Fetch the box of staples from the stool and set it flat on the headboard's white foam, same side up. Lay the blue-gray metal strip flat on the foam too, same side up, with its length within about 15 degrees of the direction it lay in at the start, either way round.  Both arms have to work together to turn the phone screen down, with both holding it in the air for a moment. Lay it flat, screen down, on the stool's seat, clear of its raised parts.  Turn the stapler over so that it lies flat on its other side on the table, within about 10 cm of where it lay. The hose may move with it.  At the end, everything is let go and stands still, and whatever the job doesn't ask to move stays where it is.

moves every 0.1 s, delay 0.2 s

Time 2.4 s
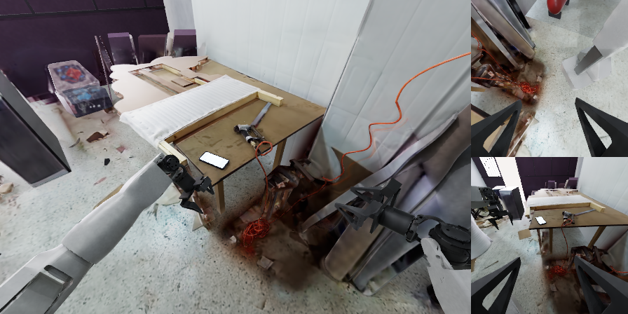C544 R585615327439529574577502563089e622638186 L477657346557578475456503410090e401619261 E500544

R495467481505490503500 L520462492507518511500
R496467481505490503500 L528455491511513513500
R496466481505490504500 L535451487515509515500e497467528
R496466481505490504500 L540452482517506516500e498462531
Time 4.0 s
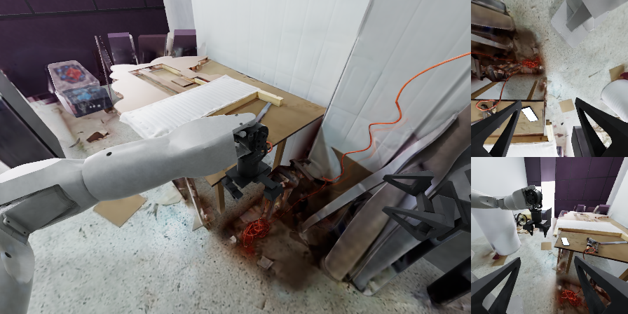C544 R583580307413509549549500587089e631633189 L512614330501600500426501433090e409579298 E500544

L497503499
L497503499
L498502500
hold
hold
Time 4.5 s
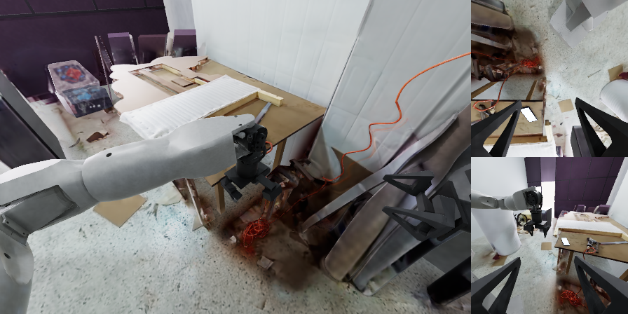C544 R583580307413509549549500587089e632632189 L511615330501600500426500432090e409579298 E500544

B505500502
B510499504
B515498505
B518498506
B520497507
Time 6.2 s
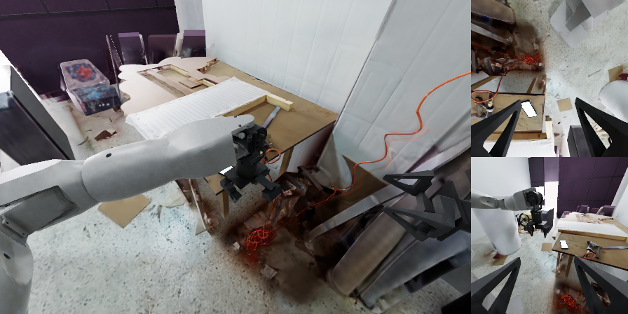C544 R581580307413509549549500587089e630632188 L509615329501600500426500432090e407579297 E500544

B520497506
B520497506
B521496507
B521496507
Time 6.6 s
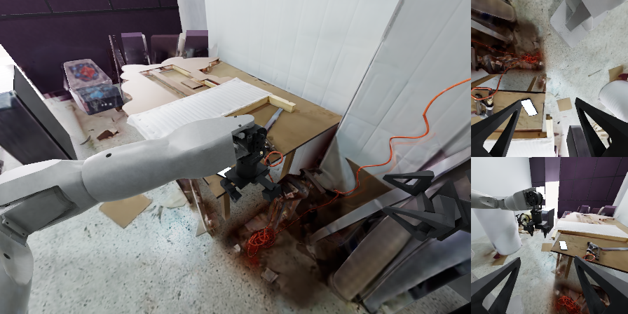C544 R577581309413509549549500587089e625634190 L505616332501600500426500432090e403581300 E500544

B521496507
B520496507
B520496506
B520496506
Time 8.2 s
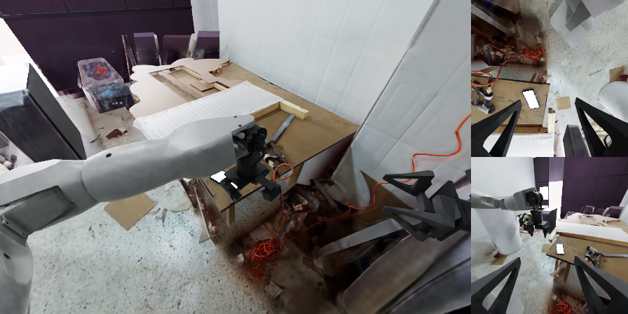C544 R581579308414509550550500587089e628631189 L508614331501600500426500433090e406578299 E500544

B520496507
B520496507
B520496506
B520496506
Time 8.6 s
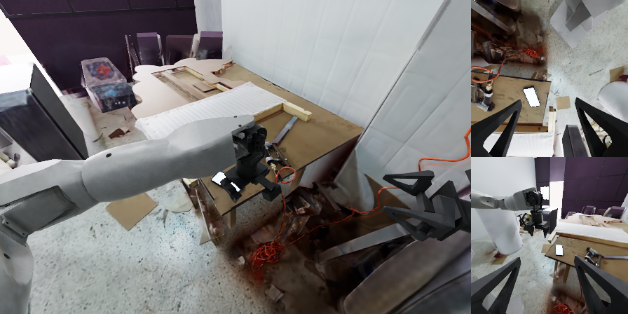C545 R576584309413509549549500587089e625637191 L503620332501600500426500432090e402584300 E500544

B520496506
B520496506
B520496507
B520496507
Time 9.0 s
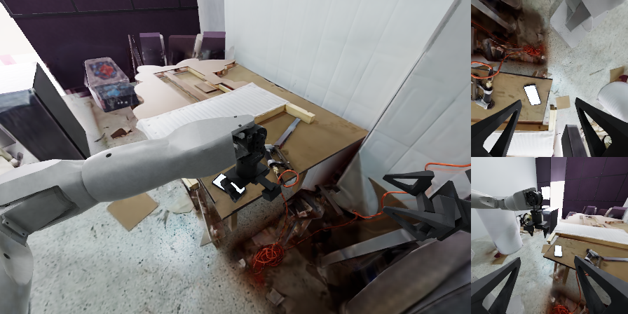C544 R580581307413509549550500587089e628633188 L507616330501600500426500433090e405580298 E500544

B520496507
B520496506
B520497506
B520497506
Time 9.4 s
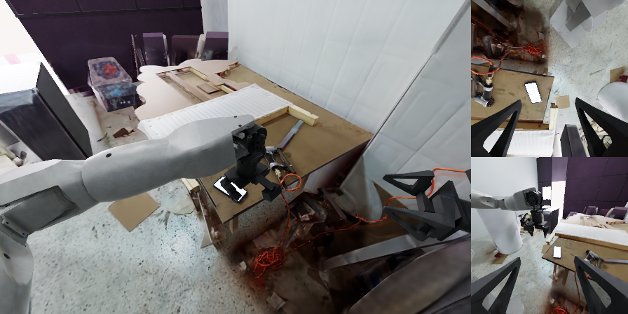C545 R580581306413509549549500587089e629634187 L507617329501600500427500432090e406581296 E500544

B520497506
B520497507
B520497507
B520497507
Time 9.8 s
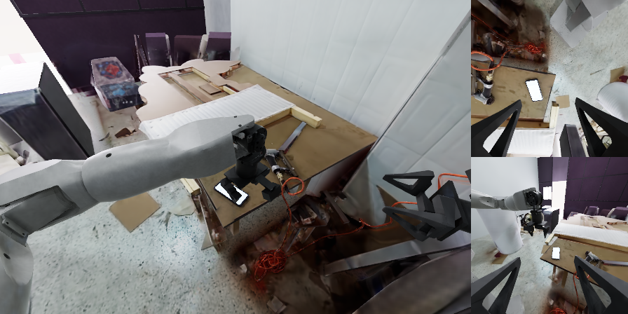C544 R581585309413509549549500587089e629637191 L508620332501600500426500432090e407584300 E500544

B520497506
B520498506
B520498506
B520498507
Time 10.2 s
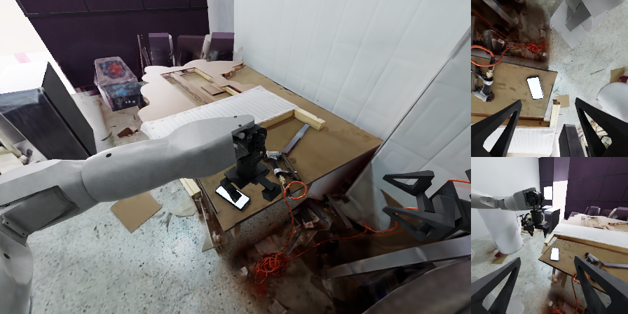C545 R581580306413509549549500587089e629633187 L509616329501600500426500433090e407580297 E500544

B521498507
B521499507
B521499506
B521499506
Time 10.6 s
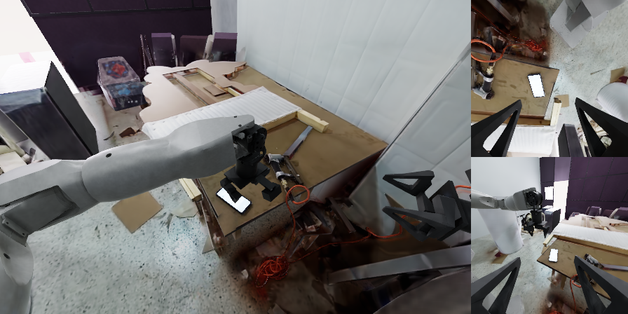C545 R586582303413509549549500587089e634634184 L513617326501600500426500432090e412581294 E500544

B520499506
B520499506
B520499507
B520499507
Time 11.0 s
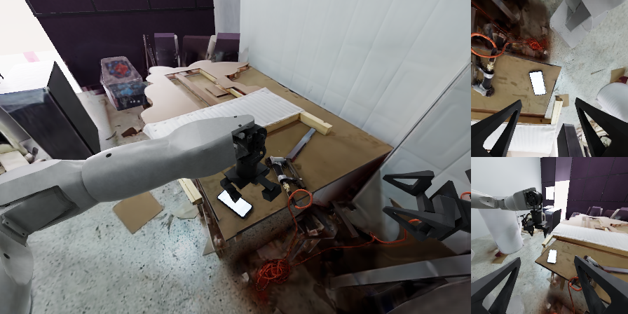C544 R581582307413509549549500587089e630634188 L509617330501600500426500432090e407581297 E500544

B521499507
B521499507
B521499506
B520499506
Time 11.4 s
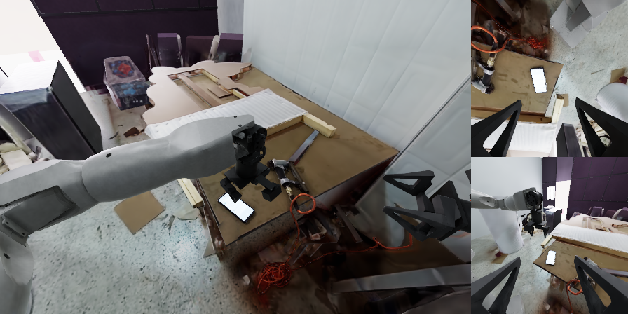C544 R581579309413509548549500587089e631632190 L509614331501600500427500432090e407579298 E500544

B520499506
B520498506
B520498507
B521498507
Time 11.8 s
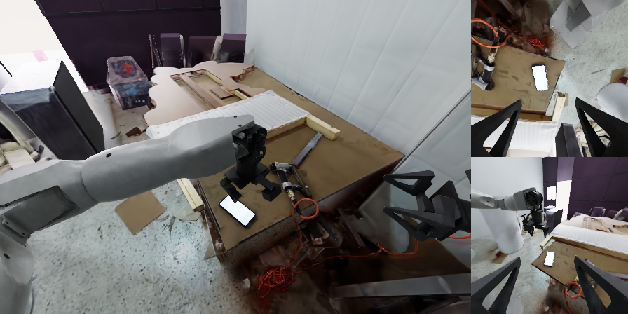C544 R580580306414509550550500587089e627633187 L507616329501600500426500433090e405580298 E500544

B521499507
B521499506
B521499506
B520499506
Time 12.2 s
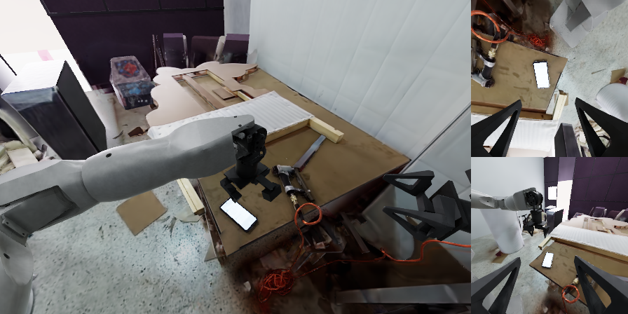C544 R579582311413509549549500587089e628634192 L507617334501600500426500432090e405581301 E500544

B520499506
B520499507
B521499507
B521499507
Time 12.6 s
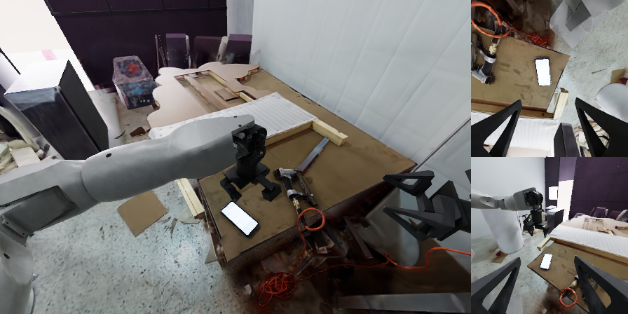C544 R579581306413509549549500587089e627633188 L506616329501600500426500432090e404580296 E500544

B521499506
B521498506
B520498506
B520498506
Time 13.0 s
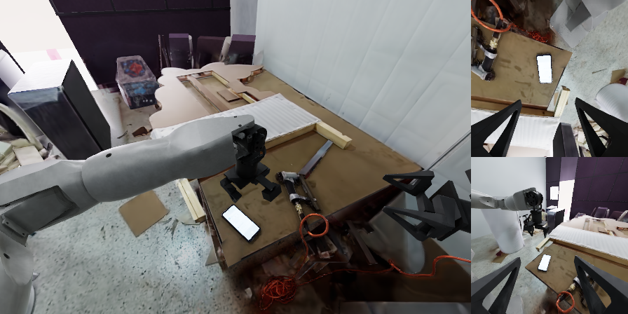C544 R581580308413509549549500587089e630633189 L509616330501600500427500432090e407580298 E500544

B520499507
B521499507
B521499507
B521499507
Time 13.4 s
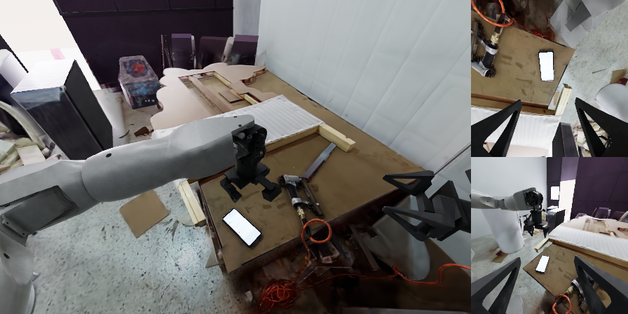C545 R582585310413509549550500587089e630638191 L509620333501600500426500433090e408585301 E500544

B521499506
B521499506
B520499506
B520498507
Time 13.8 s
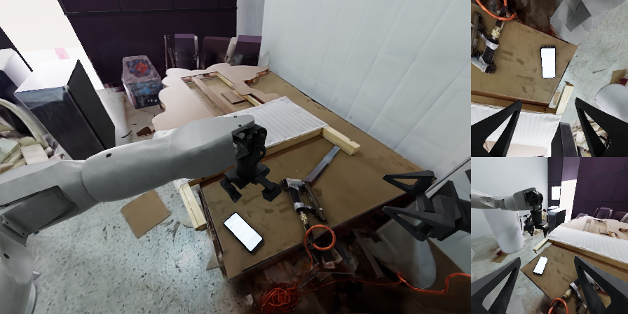C543 R581581307414509551551500586089e628633187 L509616331501600500425500434090e407580300 E500544

B520498507
B516499505
B511500503
B506500501
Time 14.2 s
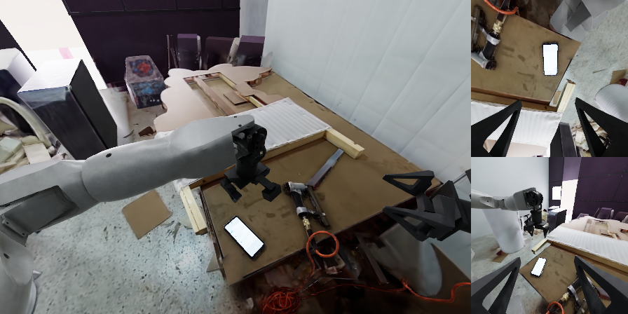C544 R581579306413509549549500587089e630631187 L509614329501600500426500432090e407578296 E500544

hold
hold
hold
R499507500e500507501 L500507500e500507500
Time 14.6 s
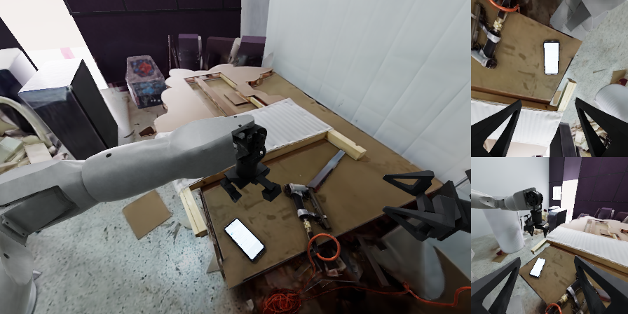C544 R581579305413509549549500587089e630632186 L509614328501600500426500433090e407579296 E500544

R500514500e500514501 L500514500e500514500
R500520500e500520500 L500520500e500520500
R500521500e502523501 L501522499e500522500
R500524500e503526502 L500523500e499523501
R501525501e502525501 L500523500e499524500
R500525500e501524501 L500523500e499523500
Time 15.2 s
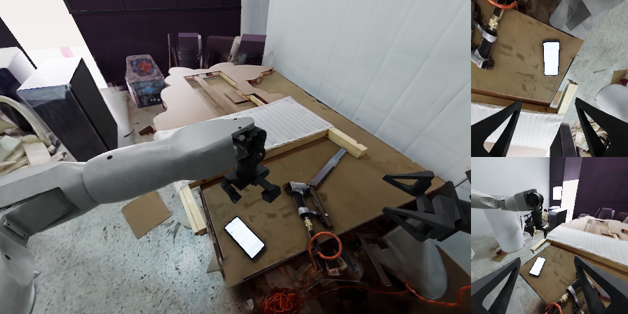C545 R579581307413508549549499587089e627633188 L506617330500600500426500433090e405581297 E500544

R501522500e502524501 L501522499e500522501
R500524500e502526501 L500523500e499524501
R500525500e501525501 L500523500e499524500
R500524501e501524501 L500523500e500523500
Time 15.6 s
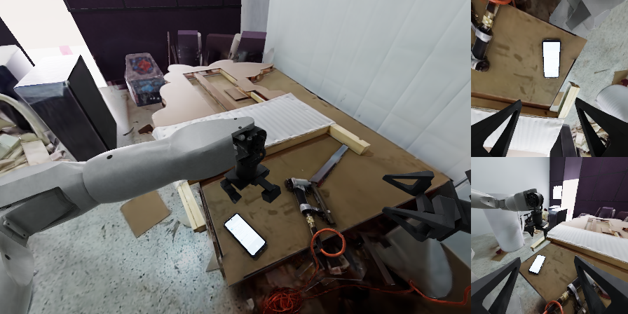C544 R579581307413508549549499587089e628633189 L506617330500600500426500432090e405581297 E500544

R501523501e502524501 L500522499e500522501
R500524500e503526501 L501523500e500524501
R500525500e502526501 L501523501e500524501
R500525500e501524501 L500522500e500523500
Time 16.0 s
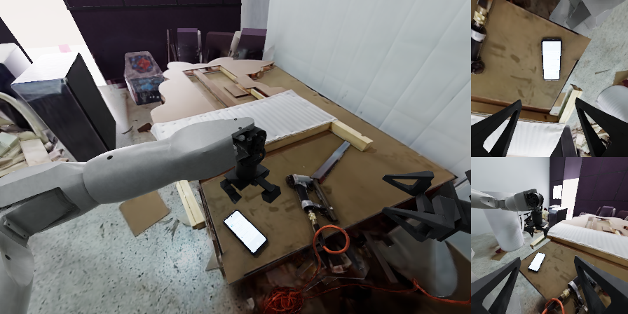C544 R580580307413508549549499587089e629632188 L508617330500600500426500432090e406580297 E500544

R500524500e500523500 L500522500e499523500
R501522501e501524501 L500522499e499522500
R500524500e502526502 L501523500e499523501
R500525500e501526501 L501523500e500524501
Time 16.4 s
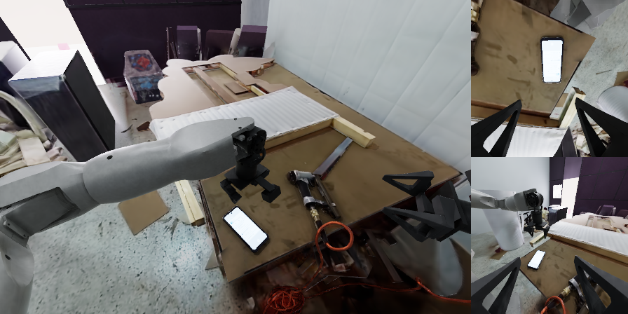C544 R580579308414508550550499587089e627632189 L507616332500600500425500434090e406580301 E500544

R500525500e501524500 L500522500e500523500
R500524500e501523500 L500523500e499523500
R500524500e500523500 L500523500e500523500
R500523500e500523501 L500522500e500523500
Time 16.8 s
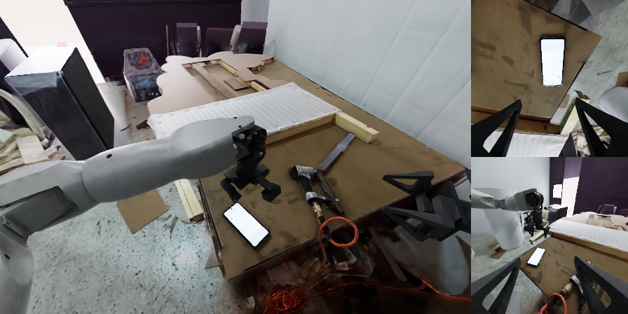C544 R582581305413508549549499587089e631633186 L510617328500600500426500433090e408581295 E500544

R501522501e502524501 L500522499e499522500
R500524501e503526502 L501523500e499523501
R500525500e502525501 L501523500e500524501
R501525500e500524500 L500522500e500523500
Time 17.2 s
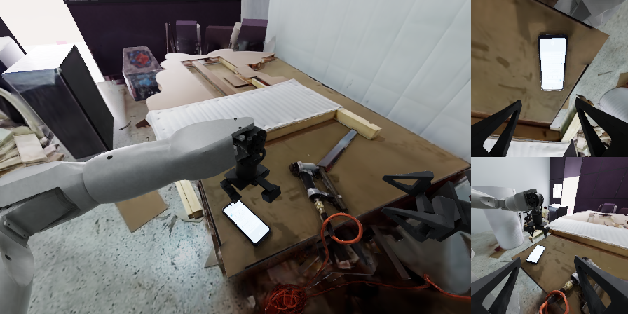C545 R582582304413508549549499587089e631635186 L510619327500600500426500432090e408582294 E500544

R500524500e500523500 L500522500e499523500
R501516501e501518502 L500516499e499516500
R500512500e502514502 L500511500e499512501
R500507500e503509502 L500507500e499507501
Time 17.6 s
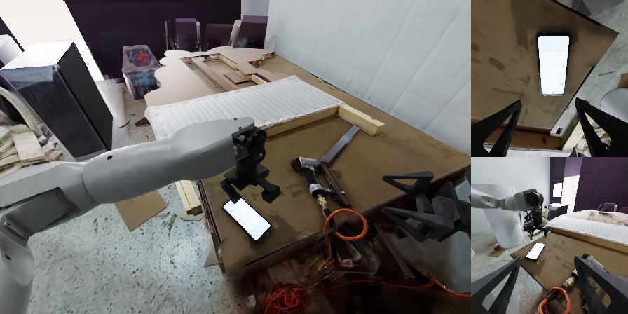C544 R581581305413509548549499587089e630633187 L508618328500600500426500432090e407581295 E500544

R500506500e503508502 L501505500e499506501
R500506501e504508502 L500504500e499505502
R501507501e502508502 L500505500e499506501
R501506500e501506501 L500504500e499505500
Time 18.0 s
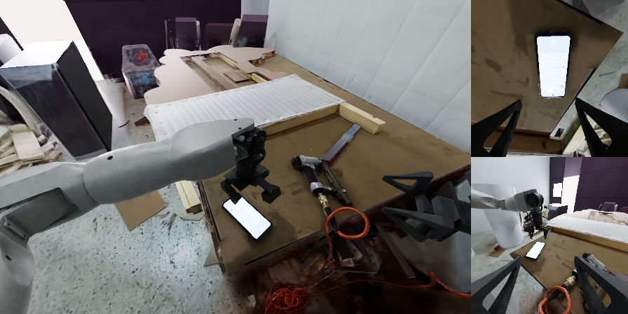C544 R581580307413508548548499588089e630632189 L509616330500600500426500432090e408580297 E500544

R500506500e501505500 L500504500e500505500
R500506500e501506501 L501504500e500505501
R501505500e502507501 L501505500e500505501
R501505500e502508502 L500505500e499505501
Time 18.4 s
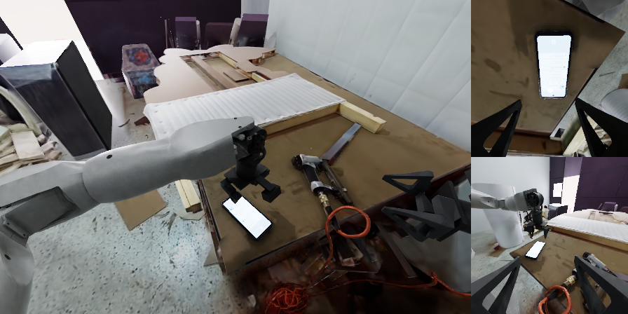C545 R576583302413508549549499587089e624636183 L504620326500600500426500433090e402584293 E500544

R501506501e503508502 L500505500e499505501
R500508501e502508501 L500505500e499506500
R500506500e501505500 L500504500e500505500
R501505500e501505500 L500504500e500505500
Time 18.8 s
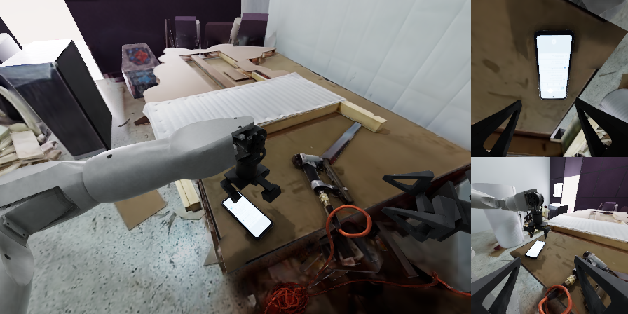C545 R576583302413508549549499587089e624636183 L504620326500600500426500433090e402583293 E500544

R501506501e501506501 L501504500e500504500
R501505501e501506501 L501504500e500504501
R501503501e502505501 L500503500e499503501
R500503500e502505501 L500502500e499503501
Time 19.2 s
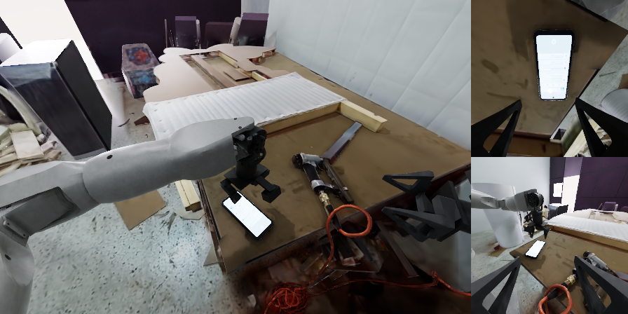C544 R581580306413508548548499588089e630633187 L509617328500600500426500432090e407580295 E500544

R500503500e502505501 Le499503501
R500503500e502505502 L500502500e499503501
R500503500
R500503500
R500502500
hold
R500502500
R500502500
R500502500
R500502500
R500502500
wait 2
R500502500
hold
L500507498
L499512496
L499524491e492494498
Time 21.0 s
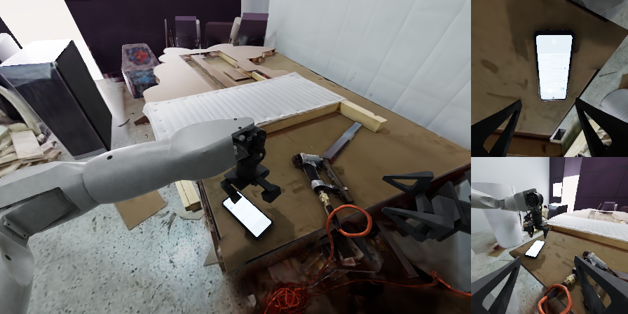C544 R581580306413508549549499587089e630633187 L509617328500600500427500432090e407581295 E500544

L498530490500499500500e490490498
L495522491
L498510500
L500512501e497489502
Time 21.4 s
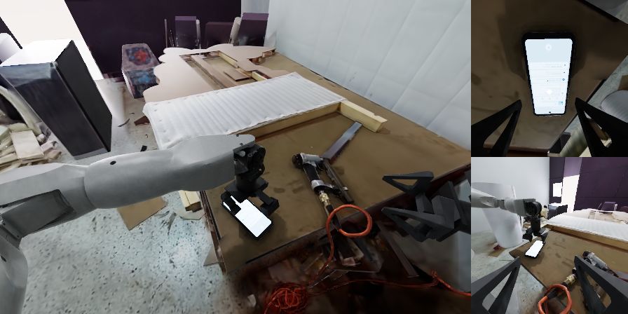C544 R581580306413508549549499587089e630633187 L508627324500600498427499432090e405579294 E500544

L500516498e497486503
L497512498
L499504504
L499506502
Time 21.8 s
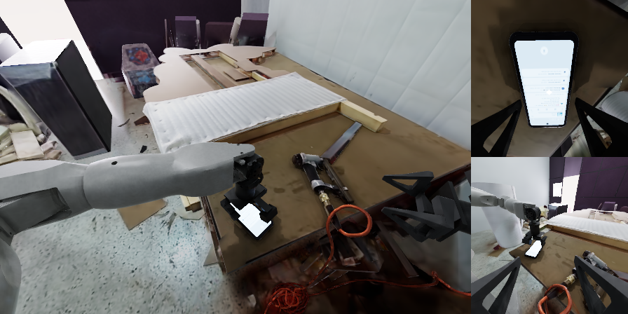C544 R581580306413508549549499587089e630633187 L508632323500600499427499432090e404577294 E500544

L499508500e499493502
L499509500e499492502
L498508500
L500504503
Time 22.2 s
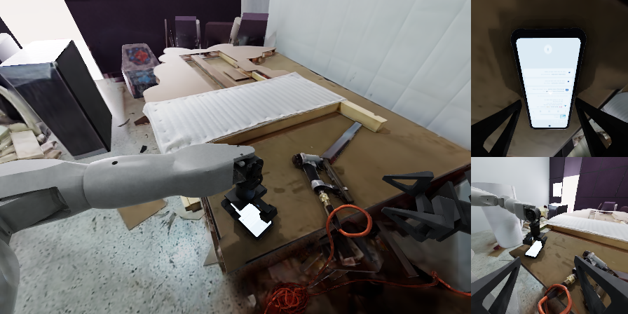C544 R581580306413508549549499587089e630633187 L508635323500600500427500432090e404576294 E500544

L500504502
L500503501
hold
hold
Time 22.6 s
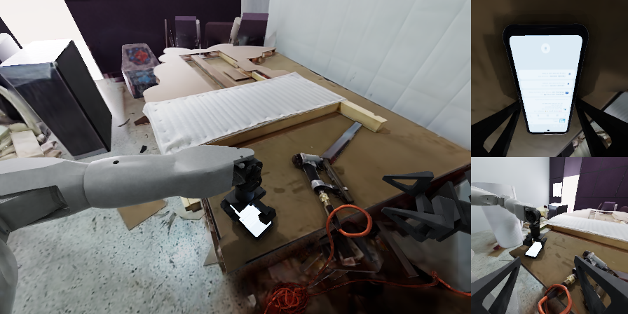C544 R581580306413508549549499587089e630633187 L508636324500600500427500432090e404575295 E500544

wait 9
L500502500500500500479
L500502500500500500479
L500501500500500500487
L500501500500500500487
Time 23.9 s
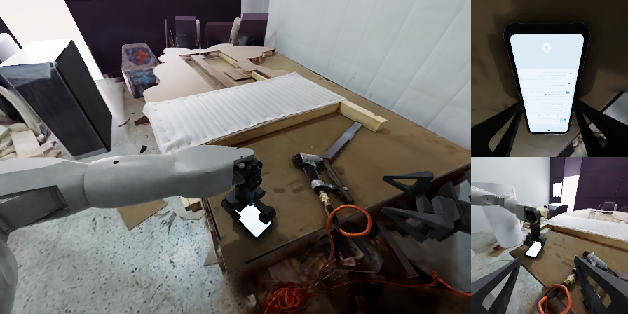C544 R581580306413508549549499587089e630633187 L508636324500600500427500432082e404575295 E500544

L500502500500500500487
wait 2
L500501500
L500500500
L500495500
L500490500
L500482500
L502474501500499498490
L504467501499497494490
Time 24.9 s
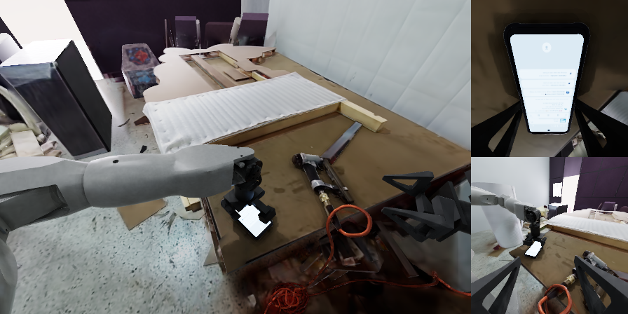C544 R581580306413508549549499587089e630633187 L508635324500600499427499431082e404574295 E500544

L504466501498495491490e489484497
L503470498496493488490e484489492
L504471499495491485490
R498502501 L507474498493489481490
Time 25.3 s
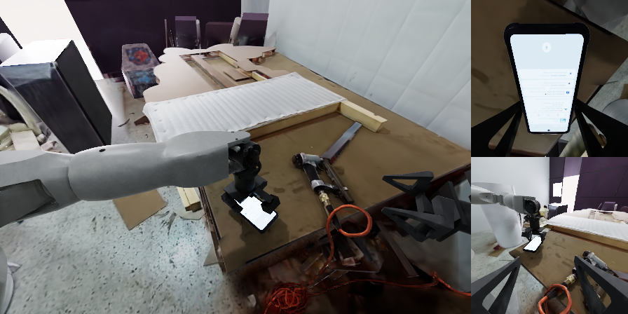C544 R581580306413508549549499587089e630633187 L510622323511599495431504427082e400571293 E500544

R495501502500498500500 L506481494490488480490
R489500503500495501500 L505485491489488480490
R484499505501494501500 L506484492490488479490
R478498508501491501500 L507482493490488479490
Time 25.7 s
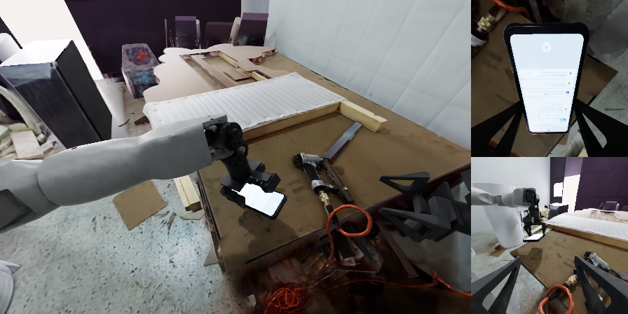C544 R579581306412508547547500588089e630633188 L514611322536593490444512418082e394574287 E500544

R472496509501489502500 L507483492489488480490
R468494511502488502500 L508482492490488479490
R467493511503487502500 L508482492490488479490
R466493511503486502500 L507482491490489479490
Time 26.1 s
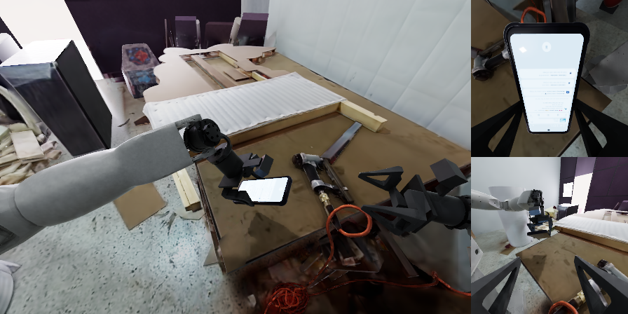C544 R567581309406506533533502594089e633633199 L518601321567573488467515407082e388584277 E500544

R468492513503487502500 L508484490490489479490
R469492513503488502500 L508483490490489479490
R469492512502488503500 L508483490490490479490
R474493510502490503500 L507486491492492482490
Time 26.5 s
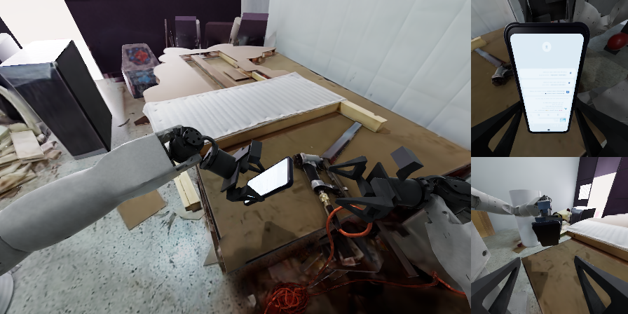C544 R554581312401504516517502599089e634633213 L521593319585552493485510402082e384591268 E500544

R480493509503492502500 L506489493493493486490
R487494507503494502500 L504491494496496490490e502518487
R491497505501496501500 L503491496498497492490e503515491
R496497503 L503496497499499496490
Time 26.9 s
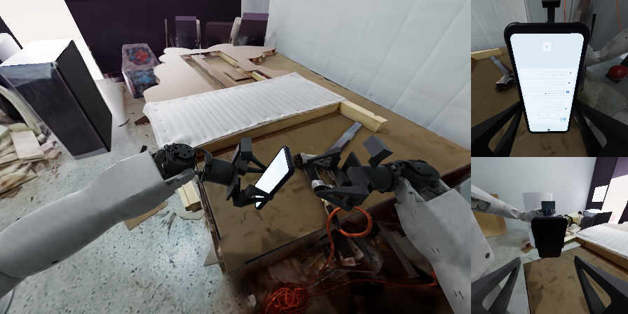C544 R544579315400502503503501600089e632633226 L523588317595531499499501400082e383598260 E500544

R499498501 L503499495
L502496497
L501496498
L501496499
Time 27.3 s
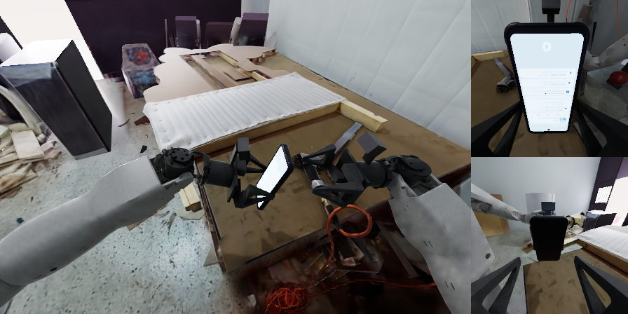C544 R542578316400501500500500600089e631633230 L523588317596528501501499400082e383601258 E500544

L501496499
L501497499
L501498499
hold
hold
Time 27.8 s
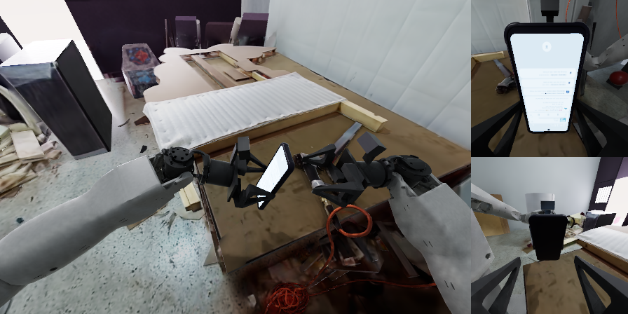C544 R542578316400501500500500600089e631633230 L523587316596527501501500400082e383601258 E500544

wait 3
R492503500500500501500
R483503501500500502500
R475503500501500503500
R475502500
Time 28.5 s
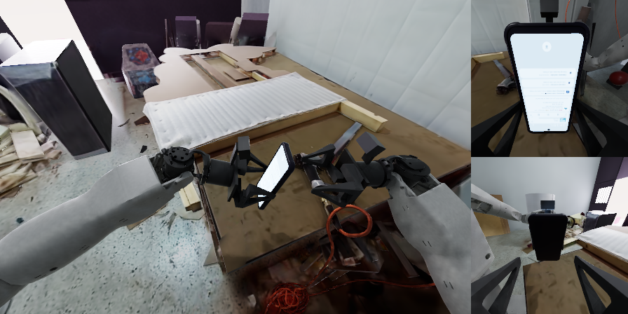C544 R541578316400500500500500600089e630634230 L524586316596527501501500400082e384601258 E500544

R478501500
R483499500501500501500
R486500500
R491502500
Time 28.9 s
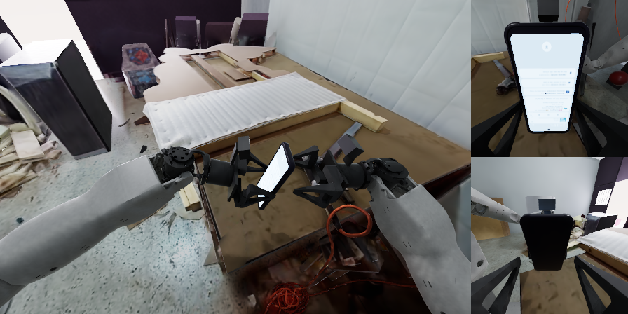C544 R531579316400497499499500600089e624637232 L524586316596527501501500400082e384601258 E500544

R492502500
R493501500
R491501500
R491502499
